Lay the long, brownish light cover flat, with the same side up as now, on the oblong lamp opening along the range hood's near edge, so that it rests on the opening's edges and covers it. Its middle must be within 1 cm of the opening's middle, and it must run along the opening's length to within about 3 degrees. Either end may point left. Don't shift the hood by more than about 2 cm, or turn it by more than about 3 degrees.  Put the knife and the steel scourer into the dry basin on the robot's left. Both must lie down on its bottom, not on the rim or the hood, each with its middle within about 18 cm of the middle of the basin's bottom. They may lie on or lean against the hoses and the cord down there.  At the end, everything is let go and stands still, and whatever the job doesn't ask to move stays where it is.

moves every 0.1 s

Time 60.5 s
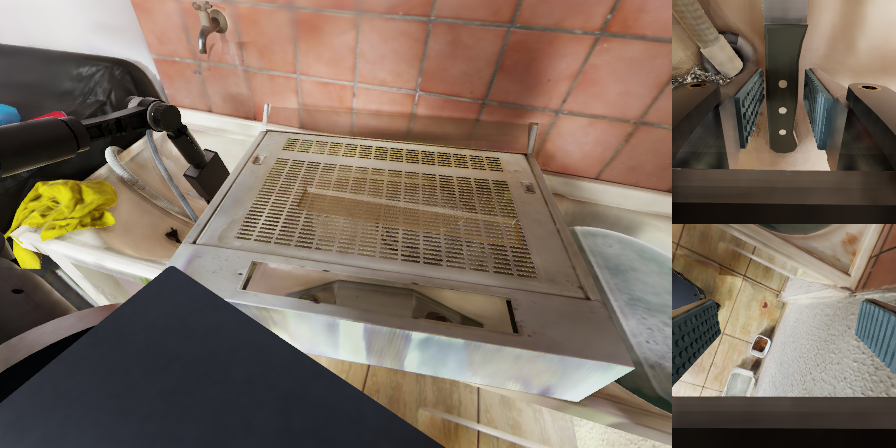C546 R648569233517595525598480509086 L425668426512597523541474587032 E532547

L500500500500500500514
L500500500500500500506
hold
hold
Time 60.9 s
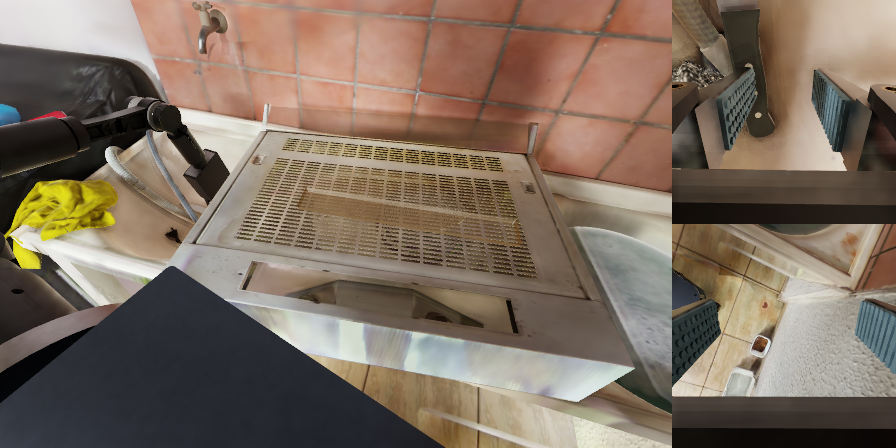C546 R648569233517595525598480509086 L425668426512597523541474588039 E532547

hold
L499495499
L499490497
L499488497
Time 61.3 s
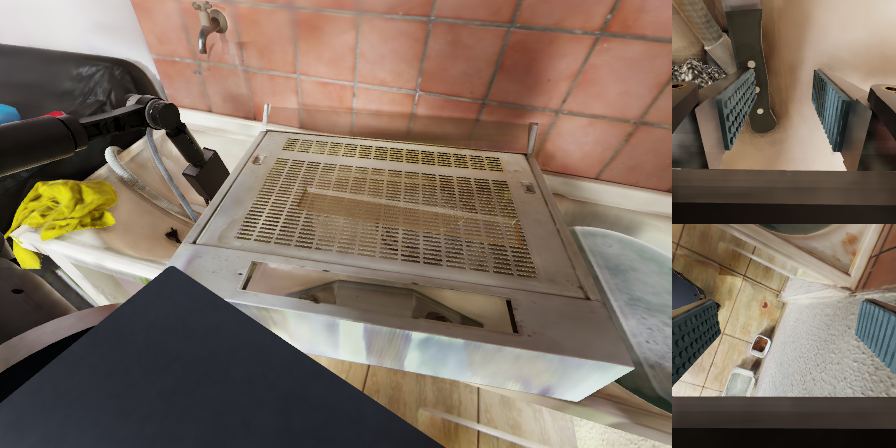C546 R648569233517595525598480509086 L425666425512597523541475587039 E532547

L498488498
L498488498
L498488498
L499493499
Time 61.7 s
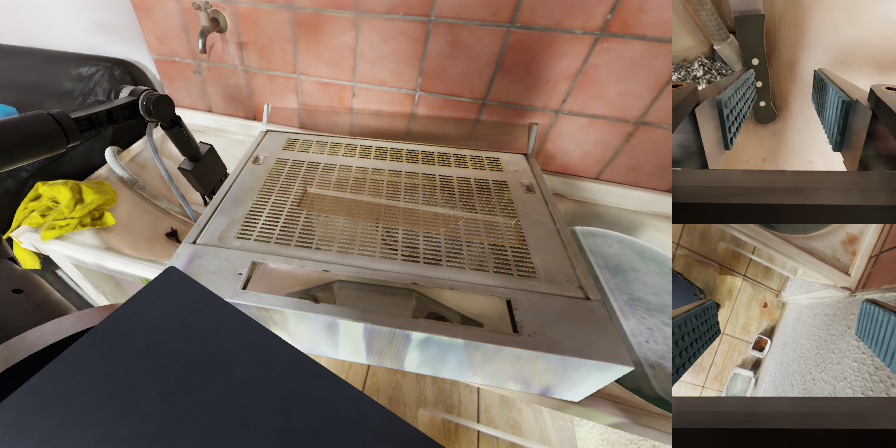C546 R648569233517595525598480509086 L424661424512597523541474587039 E532547

hold
hold
hold
L500495501
L503481504
